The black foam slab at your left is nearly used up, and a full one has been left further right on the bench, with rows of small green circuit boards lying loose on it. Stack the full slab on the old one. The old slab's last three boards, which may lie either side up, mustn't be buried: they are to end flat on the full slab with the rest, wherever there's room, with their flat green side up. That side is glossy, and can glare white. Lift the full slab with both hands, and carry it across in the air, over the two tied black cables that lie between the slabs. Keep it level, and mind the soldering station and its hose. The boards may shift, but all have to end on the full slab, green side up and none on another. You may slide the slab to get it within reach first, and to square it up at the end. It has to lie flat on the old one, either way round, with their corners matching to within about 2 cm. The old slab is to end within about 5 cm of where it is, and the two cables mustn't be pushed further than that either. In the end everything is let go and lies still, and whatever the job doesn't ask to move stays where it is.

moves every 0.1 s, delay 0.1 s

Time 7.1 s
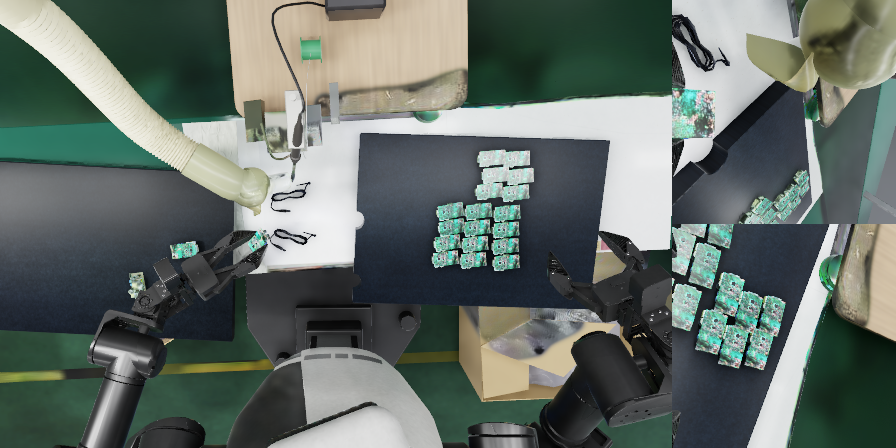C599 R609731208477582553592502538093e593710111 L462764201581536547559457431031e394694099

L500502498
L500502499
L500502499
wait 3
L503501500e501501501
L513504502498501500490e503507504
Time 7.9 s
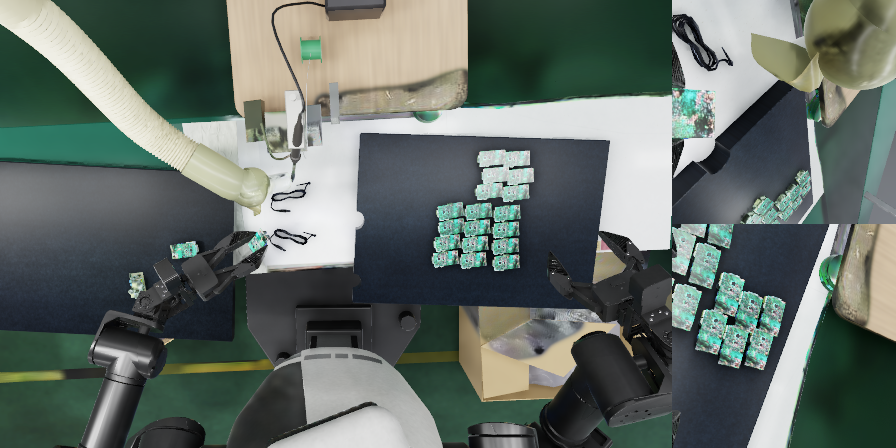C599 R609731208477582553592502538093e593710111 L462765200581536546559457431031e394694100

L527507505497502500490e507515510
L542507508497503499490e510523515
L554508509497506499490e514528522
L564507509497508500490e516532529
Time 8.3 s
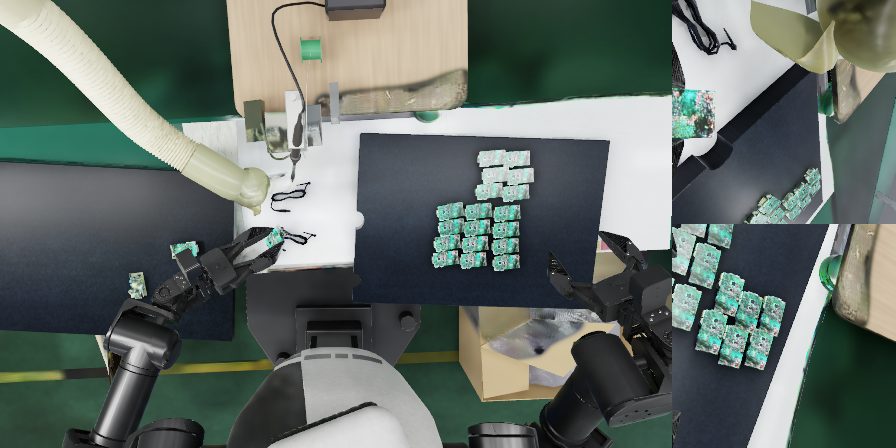C599 R609731208477582553592502538093e593710111 L476770202582540541556454432031e398702106

L571503509498510501490e518533535
L577500506499512503490e520532541
L576497504501514506490e522530547
L573494501504516508490e523526552
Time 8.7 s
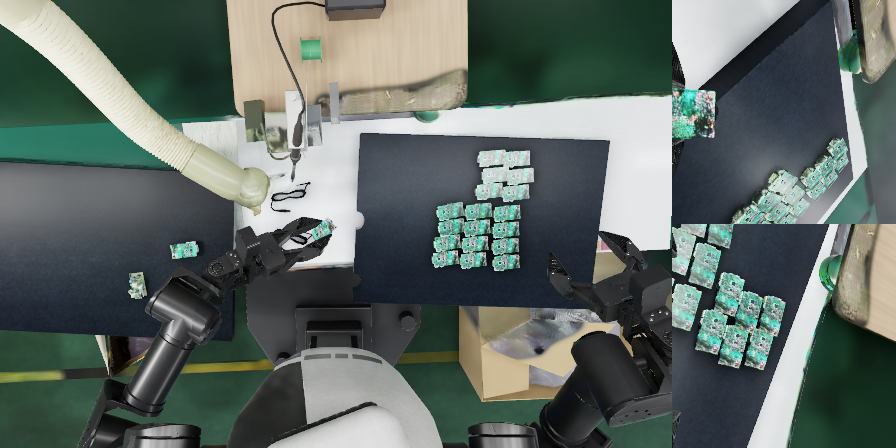C599 R609731208477582553592502538093e593710111 L500773205584546529550454427031e404712119

L565493500506517511490e523521555
L556494498508516513490e522515557
L545494500511516515490e521509556
L533496501512515516490e520504553
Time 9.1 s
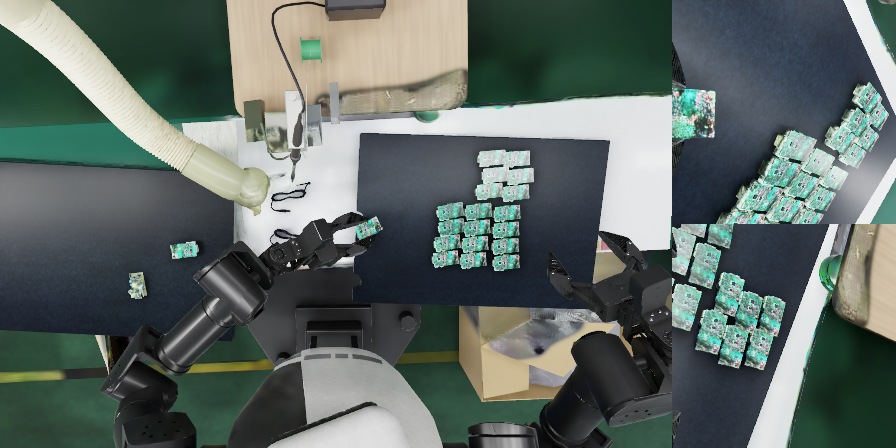C599 R609731208477582553592502538093e593710111 L525774205577562514539472412031e414720142

L523495505513513515490e518500548
L515495506513511514490e515497542
L508496507511509512490e512495534
L505496506509506509490e509495526
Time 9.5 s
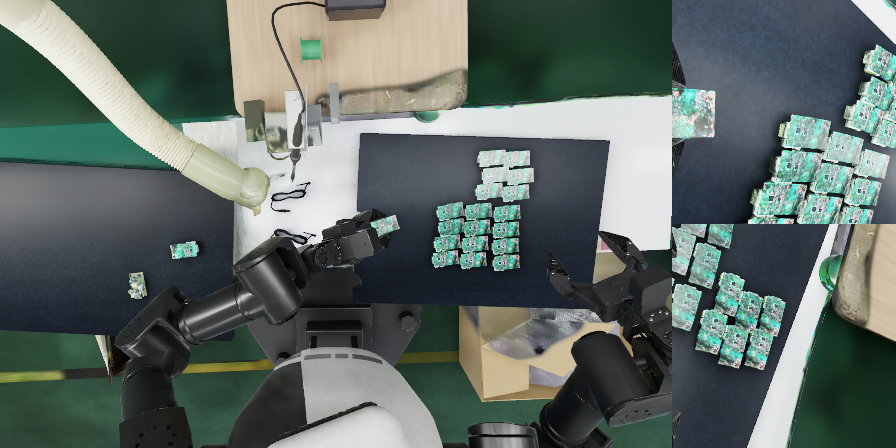C599 R609731208477582553592502538093e593710111 L530774207566574514530492405031e419720157

L502497505506503505490e505496515
L502498500502502501490e502498506
hold
hold
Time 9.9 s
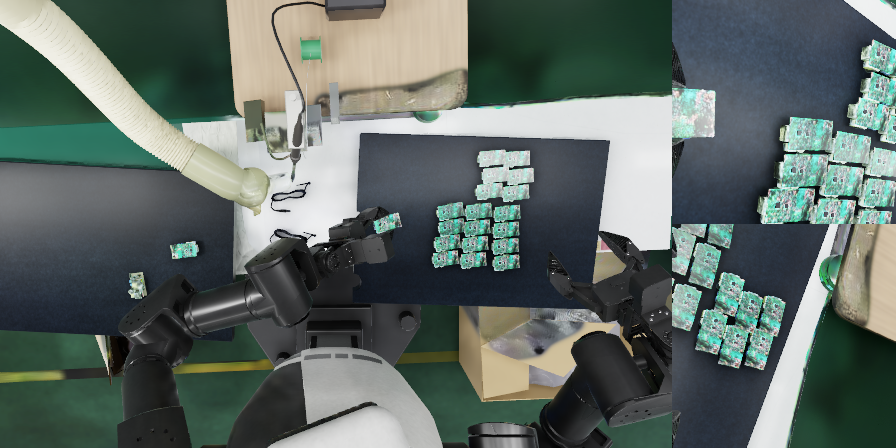C599 R609731208477582553592502538093e593710111 L531773208562576517526500403031e421719163

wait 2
L500505500
L500511500
L499517500
L499518499
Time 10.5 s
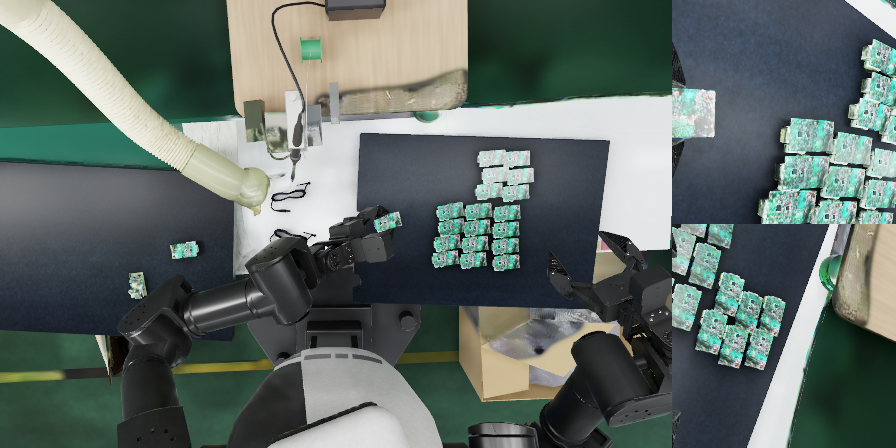C599 R609731208477582553592502538093e593710111 L531775209563576517526500403031e421719163

L499517498
L499517498
L499512498
L498509499
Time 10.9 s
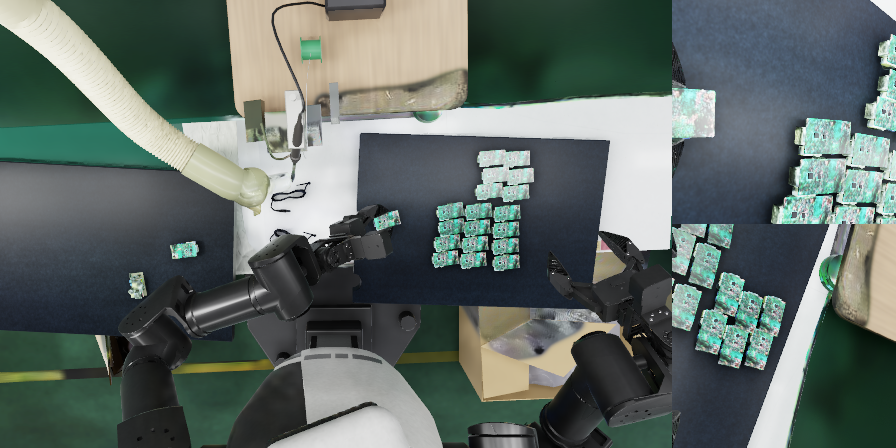C599 R609731208477582553592502538093e593710111 L531781209563576517526500403031e421719162

L499507500
L499506499500500501526
L499503499500500501526
L500501499500500500523
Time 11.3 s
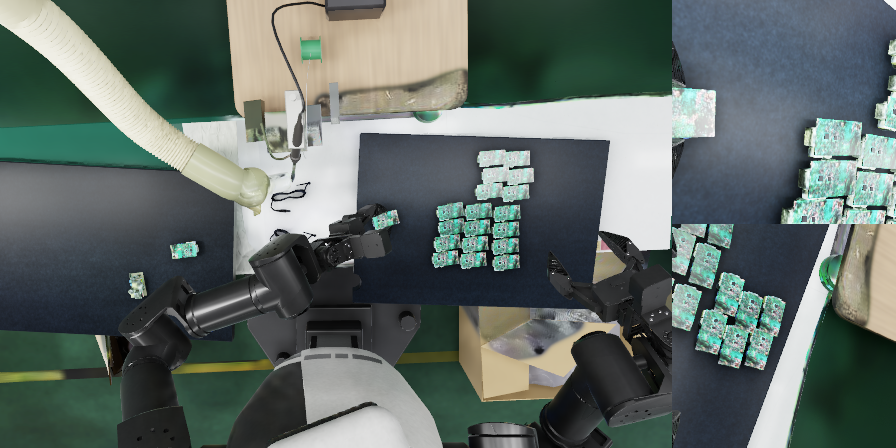C599 R609731208477582553592502538093e593710111 L531783208562577517526500403047e421719162

L500501500500500500509
hold
hold
hold
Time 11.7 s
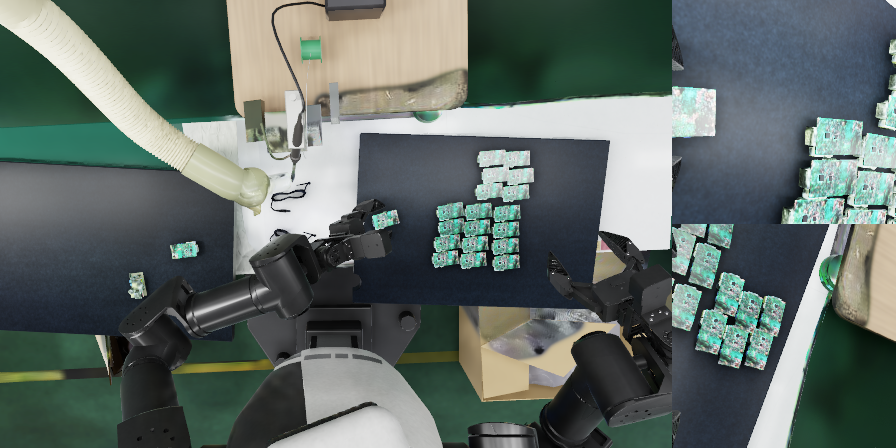C599 R609731208477582553592502538093e593710111 L531783209562577517526500403055e421719162

hold
L500494500
L500488500
L503482501
L502481503
L502481502
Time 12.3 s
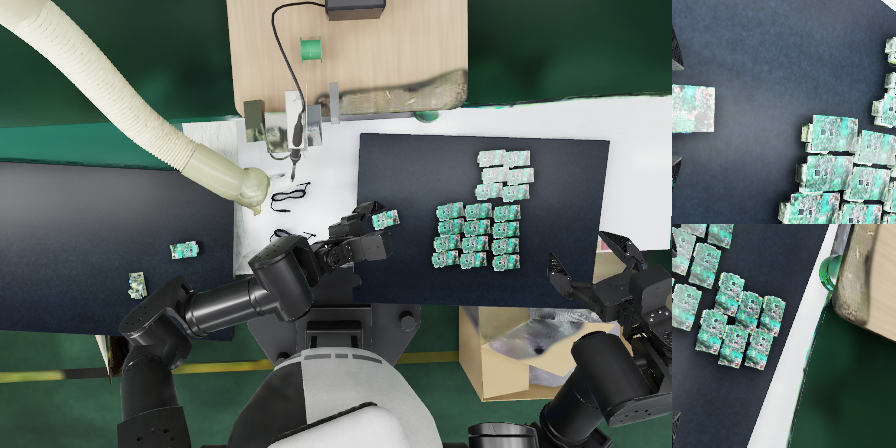C599 R609731208477582553592502538093e593710111 L531780208561577516526500403055e421719162

L502481503
L502481502
L502482503
L502488502
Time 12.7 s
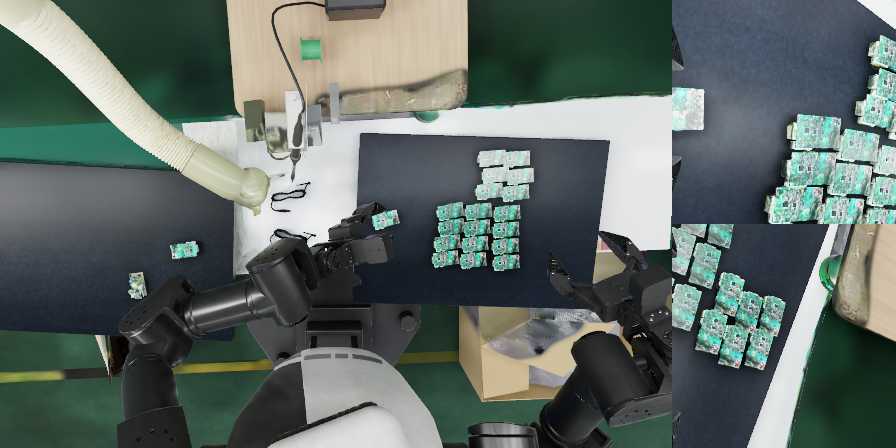C599 R609731208477582553592502538093e593710111 L531774208561577516526500403055e421719163

L502494502
L501497501
L501498501
L501498501
L501497501
L501498501
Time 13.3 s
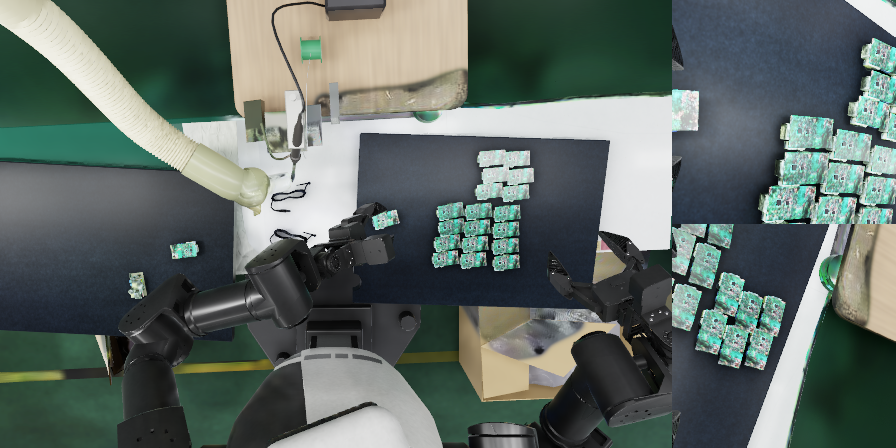C599 R609731208477582553592502538093e593710111 L531772208562577517526500403055e421719164

hold
hold
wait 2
L500500500498499498500e499501497
L498499499495498494500e495503487
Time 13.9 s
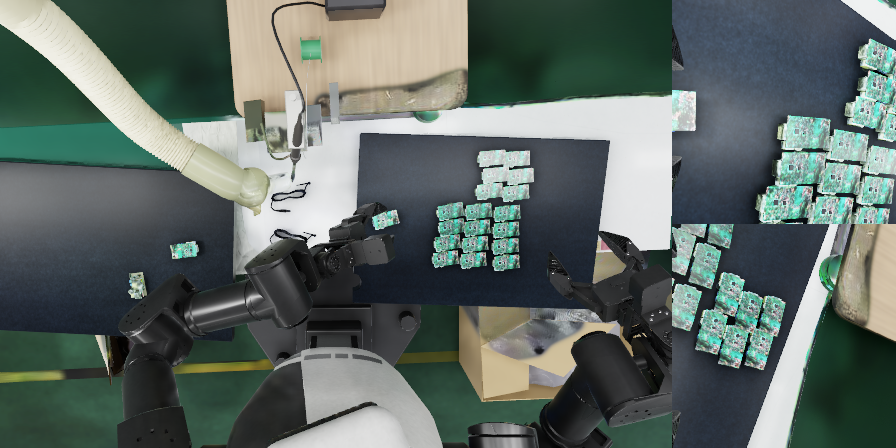C599 R609731208477582553592502538093e593710111 L531771208563576517526500403055e421719163

L492501498492496490500e489505473
L483503499490495488500e483504461
L471505498490494487500e479502452
L458507496492495487500e476497445
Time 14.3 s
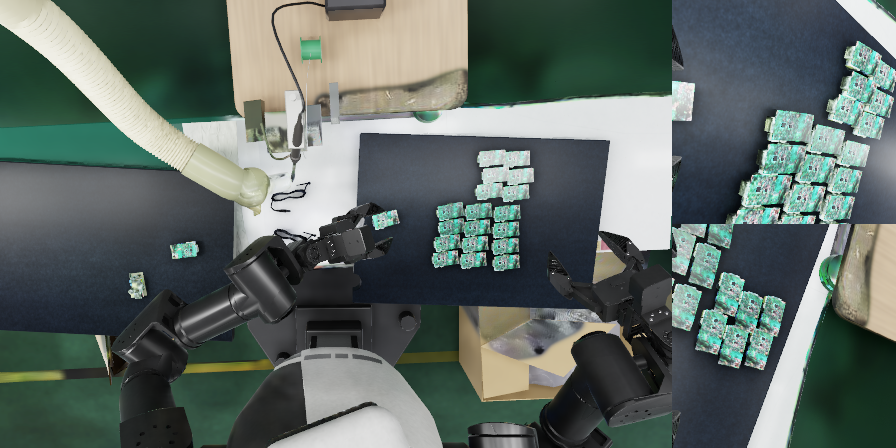C599 R609731208477582553592502538093e593710111 L529770207574566511528485405055e417720152

L445512490493497489500e474492442
L437515484495498493500e475487445
L436515478497500497500e476483451
L442512474498503499500e480482459
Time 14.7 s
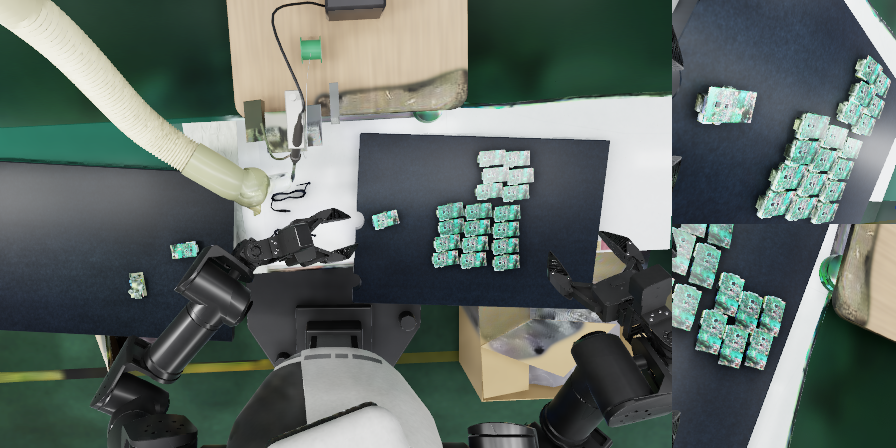C599 R609731208477582553592502538093e593710111 L506773201584554508526473407055e407716130

L452510476499504501500e485484470
L469508484e490489481
L486504492e495495492
L496502497
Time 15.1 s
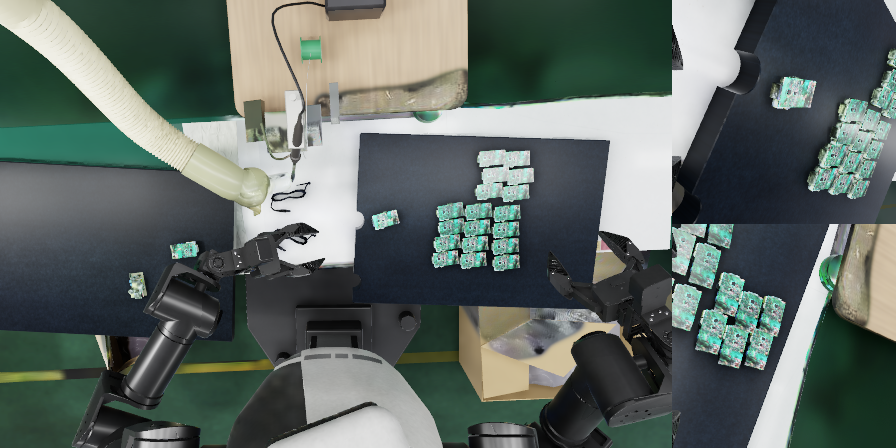C599 R609731208477582553592502538093e593710111 L494775195583555504523473406055e402712120

hold
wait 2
L494501500e498499500
L477504505501500501500e494495497
L452509509503499503500e489489492
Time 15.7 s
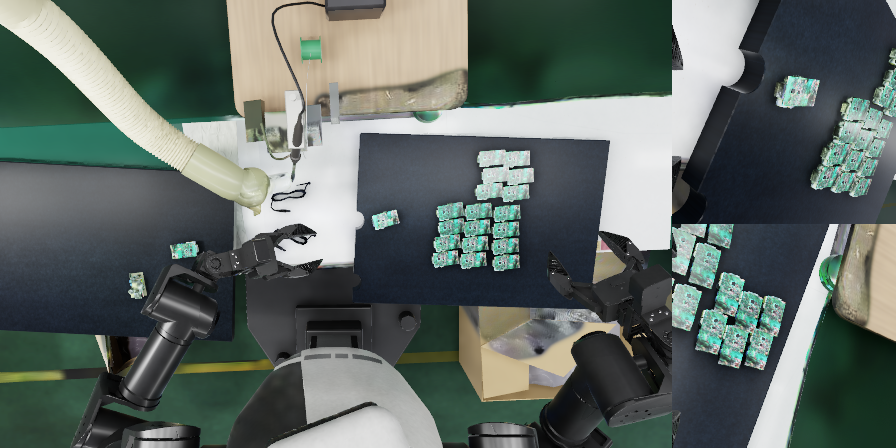C599 R609731208477582553592502538093e593710111 L491775195584555504522473406055e401711119

L428512511505498505500e484483488
L410511509506499507500e480479486
L398506504507501509500e479475486
L393500499508502511500e478473486
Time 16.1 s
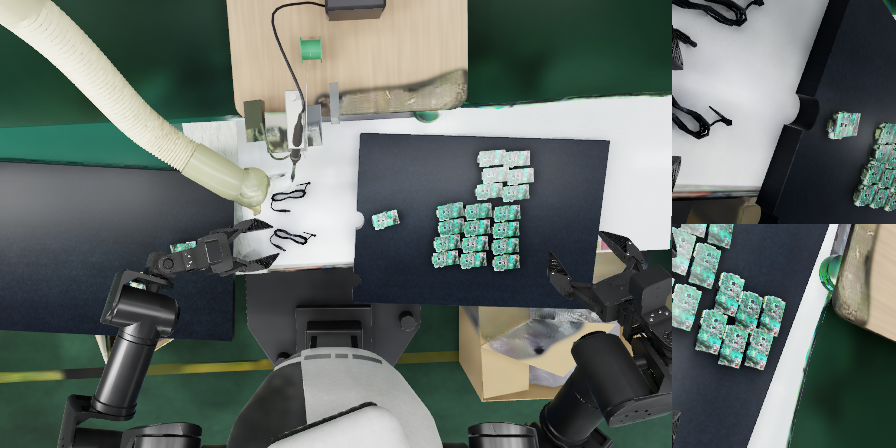C599 R609731208477582553592502538093e593710111 L463777198580559508523483404055e395704115

L394494494507504512500e479472488
L402489490506505512500e481473491
L416486490506505512500e484476492
L436486489504504510500e488480494
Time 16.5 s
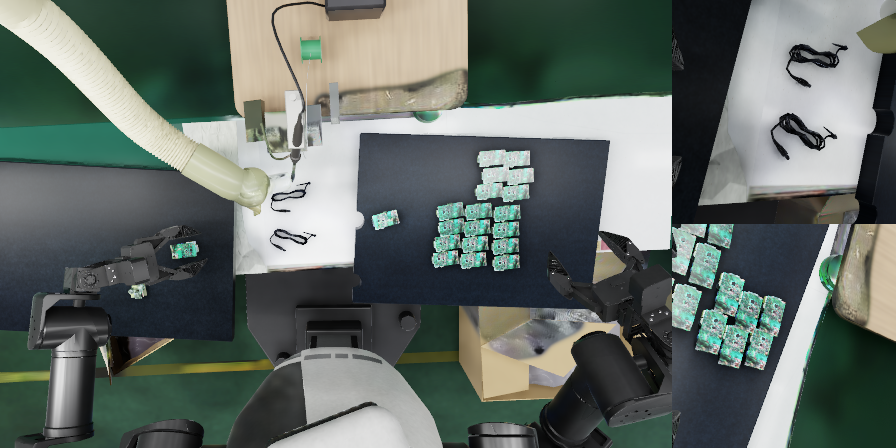C599 R609731208477582553592502538093e593710111 L425774195571569509517496401055e388694111

L461491493502503506500e493488496
L483497497e497495499
L495500499
hold
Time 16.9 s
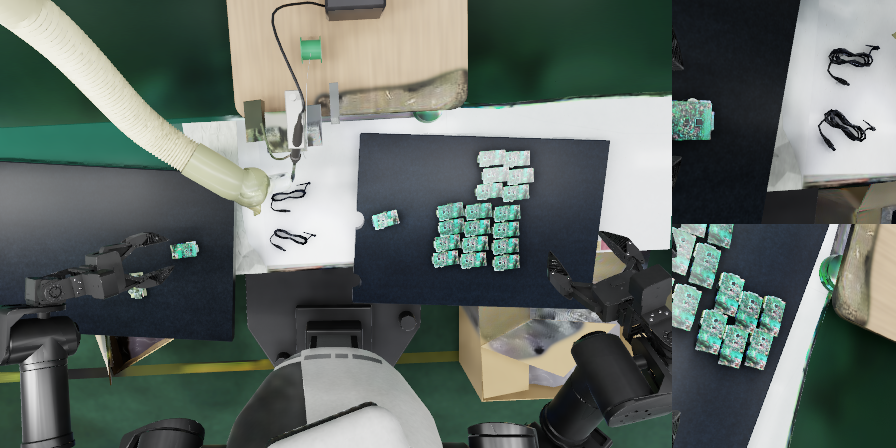C599 R609731208477582553592502538093e593710111 L411771192567574509513500401055e385690109

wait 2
L501506499
L504511498
L506515498
L506515498
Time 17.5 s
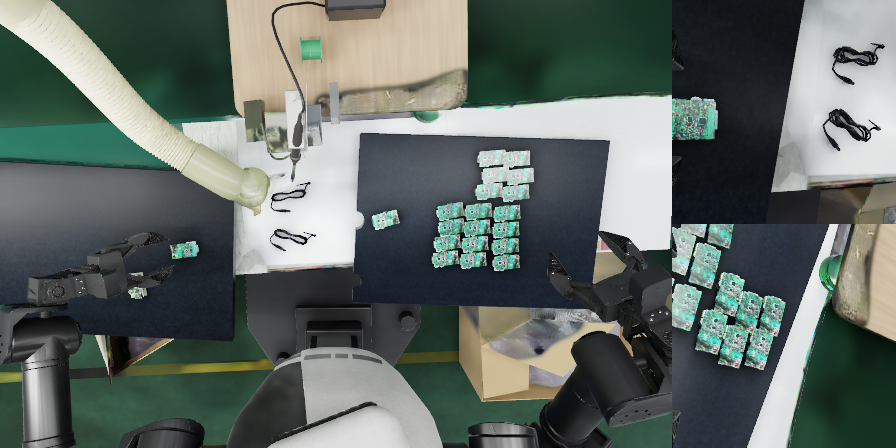C599 R609731208477582553592502538093e593710111 L412773192566574509513500401055e385690110

L506515498
L505511498
L506511499
L506513501
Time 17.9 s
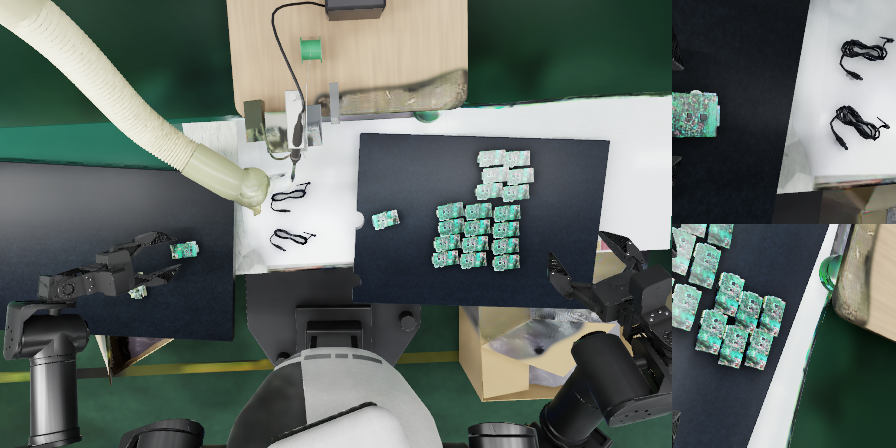C599 R609731208477582553592502538093e593710111 L413779192566574509513500401055e386693111

L507515500
L507514500
L505509500
L503504500500501500460
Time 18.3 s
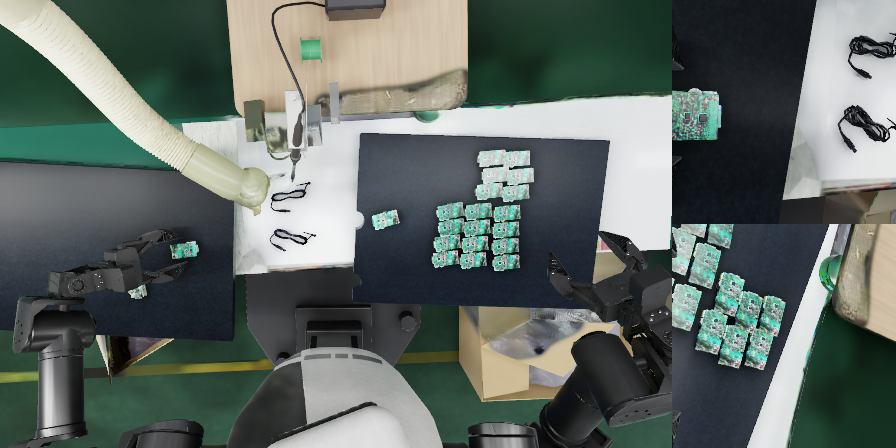C599 R609731208477582553592502538093e593710111 L415783192566574509513500401055e387695112

L501502500500501500460
L501501500500500500460
L501501500500500500470
L501501499500500500470
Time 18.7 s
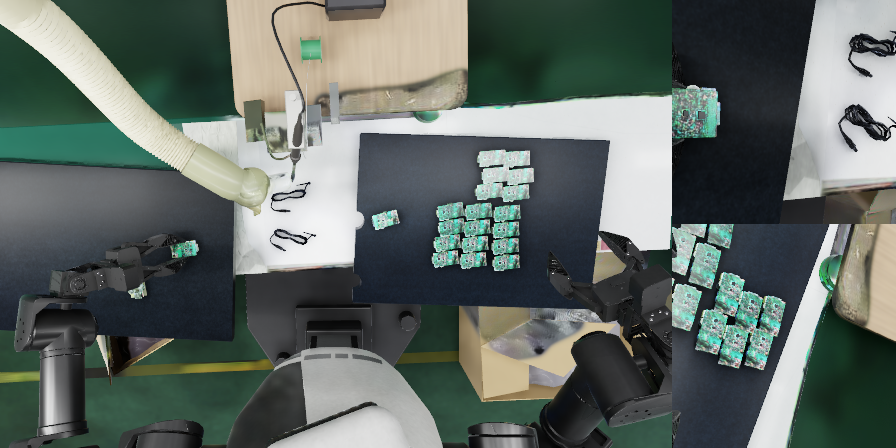C599 R609731208477582553592502538093e593710111 L416784192566574509513500401031e387695113

L501501499500500500470
L501495499
L501489499
L500484501
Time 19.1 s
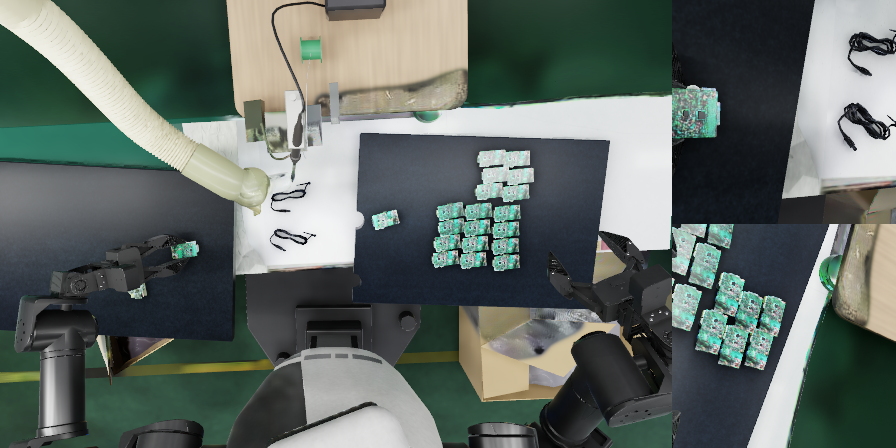C599 R609731208477582553592502538093e593710111 L416783191566574508513500401031e387695112

L499483502
L499483502
L499483501
L499483501
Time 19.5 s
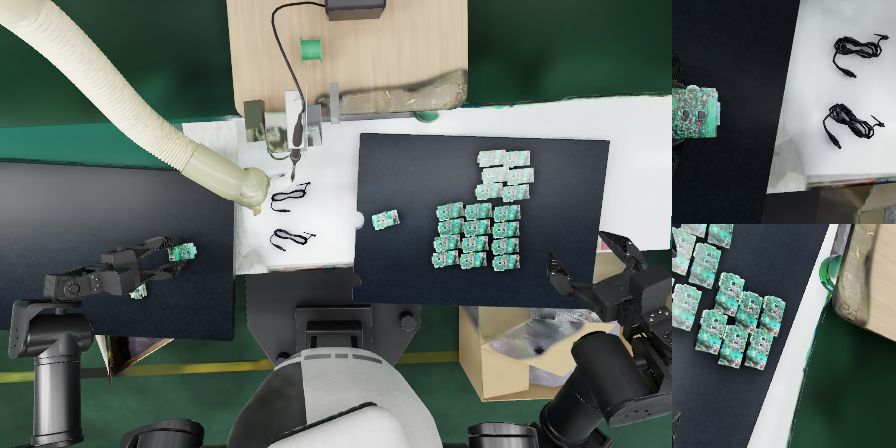C599 R609731208477582553592502538093e593710111 L416776191567574508513500401031e386692110

L499485501
L499491501
L500496501
L500498501
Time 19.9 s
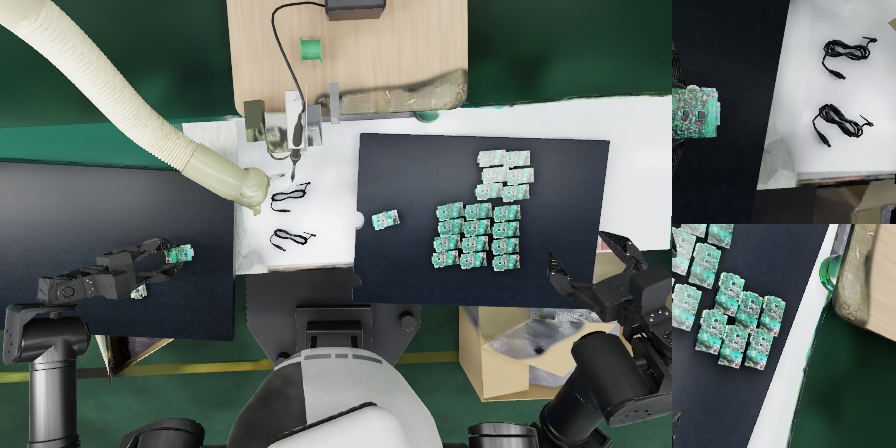C599 R609731208477582553592502538093e593710111 L416773191566574508513500401031e386690108

L500498501
hold
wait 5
L507501501500501499490e500502501
L528504502499502498490e502507505
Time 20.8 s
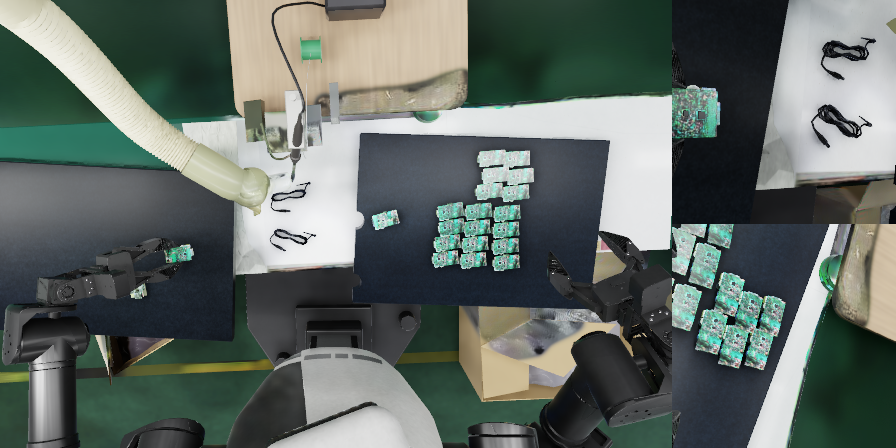C599 R609731208477582553592502538093e593710111 L416772192567574508512500401031e386691109

L555506503498505495490e505513508
L580504502498508493490e508519513
L593501501498509492490e510522515
L599494497499510492490e511522517
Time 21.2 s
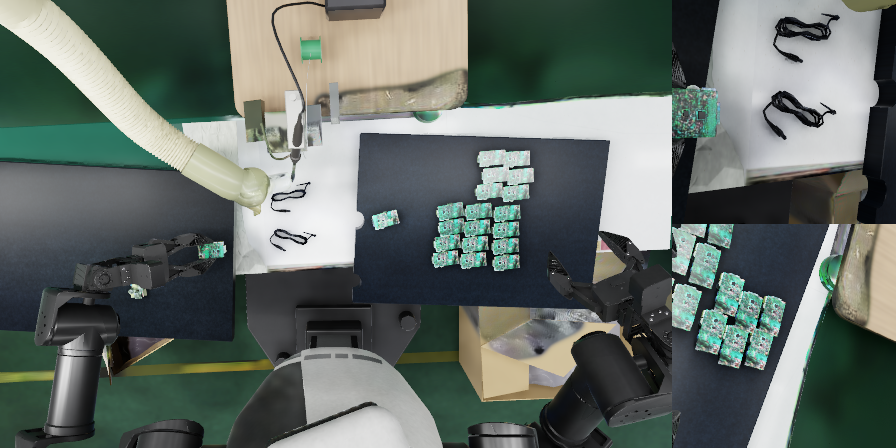C599 R609731208477582553592502538093e593710111 L438774193571570502506496400031e388695112

L595488492500510493490e511520517
L583484489500509494490e510517516
L565484488500507495490e508513513
L540488492501505496490e505508509
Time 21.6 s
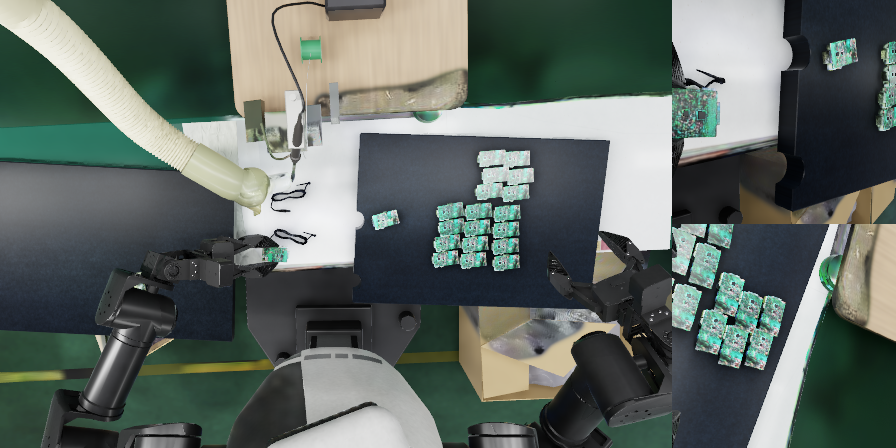C599 R609731208477582553592502538093e593710111 L472770191576564492494495400031e391703118

L518495496501503498490e503504504
L505500500
hold
hold
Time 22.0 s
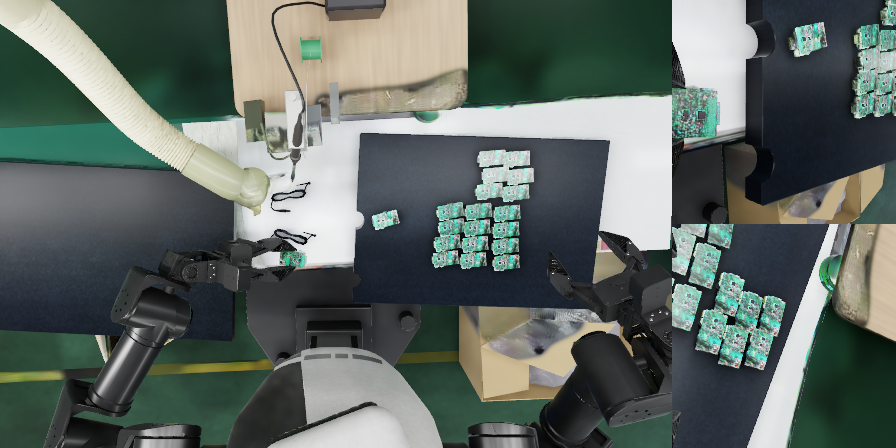C599 R609731208477582553592502538093e593710111 L479768189577563490491496401031e393704120

hold
L504501500e502502501
L513503501499500499490e506507505
L525505502498501499490e512514512
L538507503497503498490e518520519
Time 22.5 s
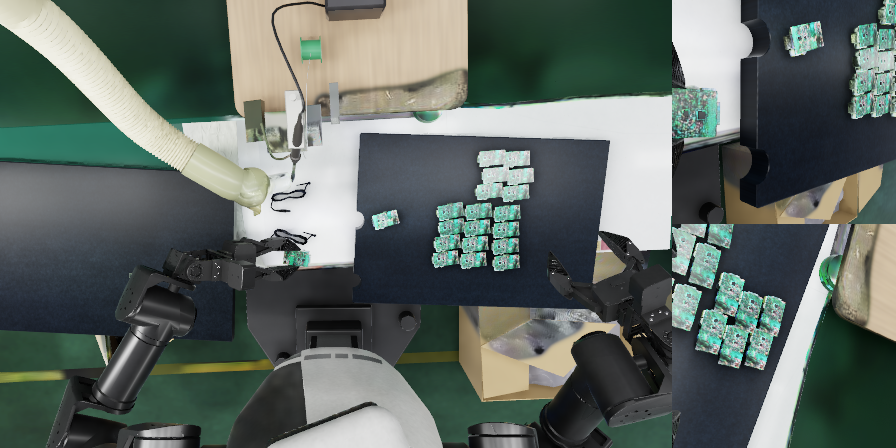C599 R609731208477582553592502538093e593710111 L482769190578562490490495401031e394706122

L550505503498505498490e523523527
L558505502499507499490e526523533
L563502500500509500490e529522539
L564501497501511501490e532519543
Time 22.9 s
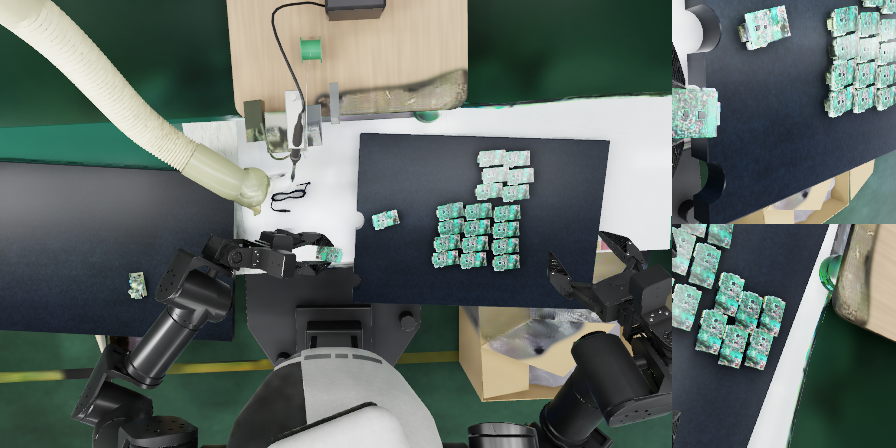C599 R609731208477582553592502538093e593710111 L502771191577561482483493402031e403715133

L563499495502512503490e533515546
L557499493504513505490e532510547
L548499493506513506490e530505545
L538501493507512506490e526501540
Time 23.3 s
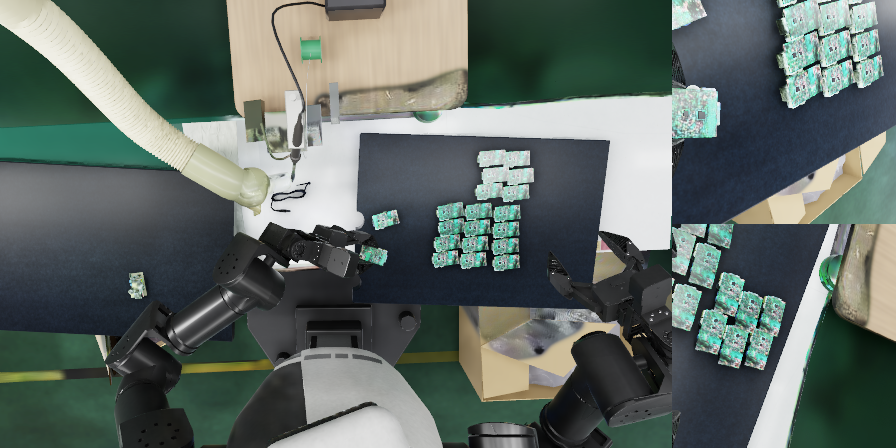C599 R609731208477582553592502538093e593710111 L525771189570566473468495405031e416720150

L528503494506511506490e522498534
L519504496505508505490e517497526
L511503498504505504490e510498516
L504502500502502502490e504499507
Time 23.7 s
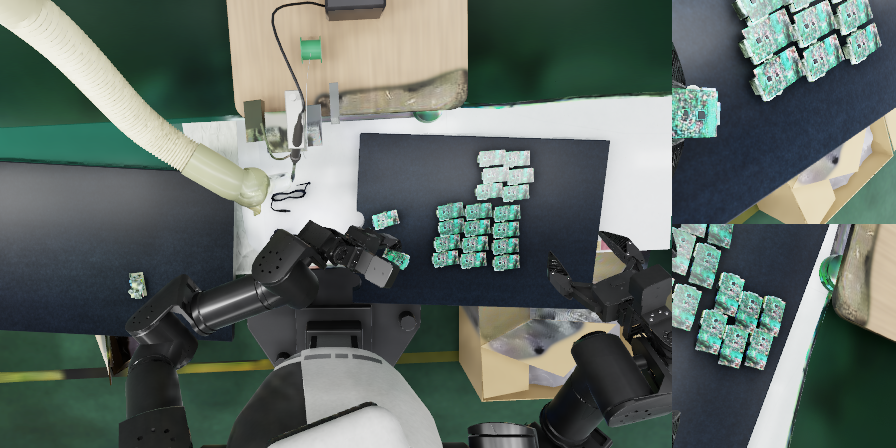C599 R609731208477582553592502538093e593710111 L535772188561573470457499410031e423720162

hold
hold
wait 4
L500506500
L500512500
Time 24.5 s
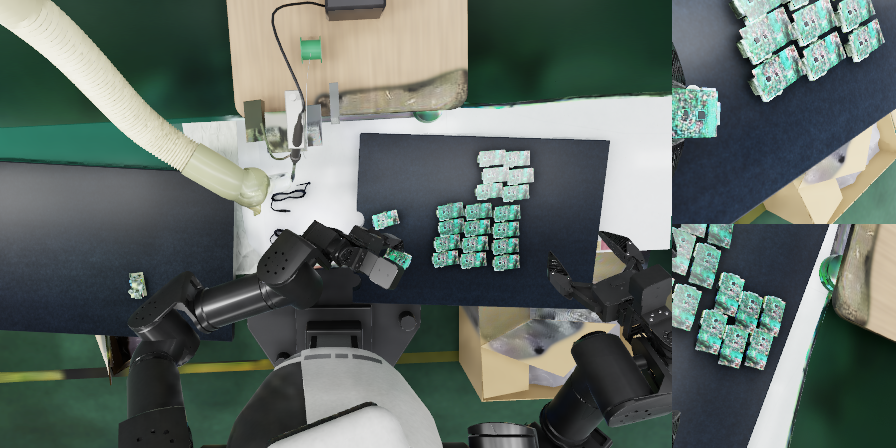C599 R609731208477582553592502538093e593710111 L536773188560574471456500410031e425720164

L499516499
L500516498
L500515498
L500515498
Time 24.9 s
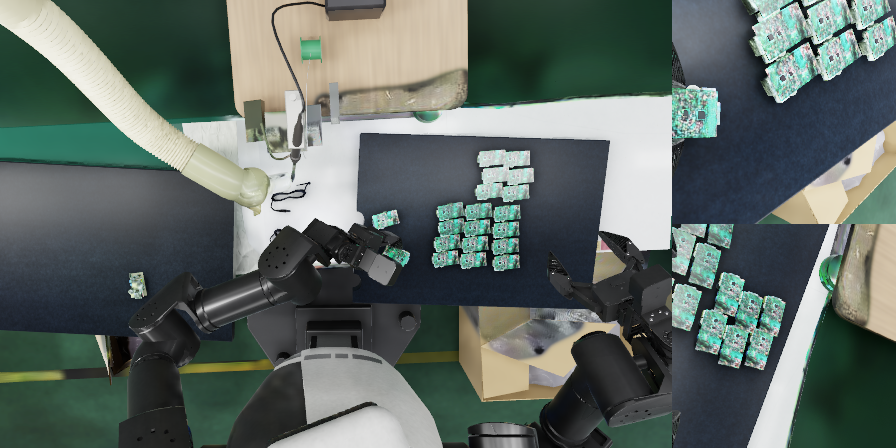C599 R609731208477582553592502538093e593710111 L536779188560574471456500410031e425720163

L500510498
L501507498
L502506499
L501505499500500500526
